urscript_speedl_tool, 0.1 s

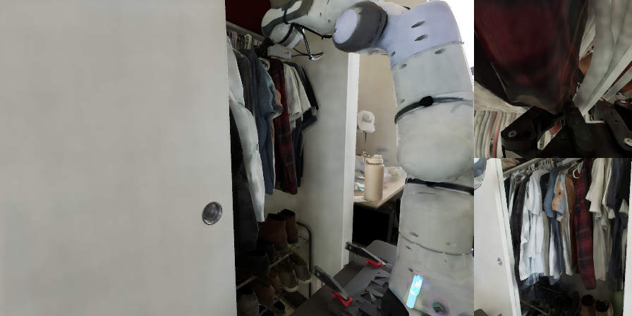R 120 -399 1110, -48 32 82, -86 0 -50, 19. Camera 403, 0 12 99, 100 3 0

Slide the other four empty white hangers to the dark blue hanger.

speedl(in_tool([0.038, -0.002, -0.015, 0.00, 0.15, 0.00]), a=5)
rq_move(254)
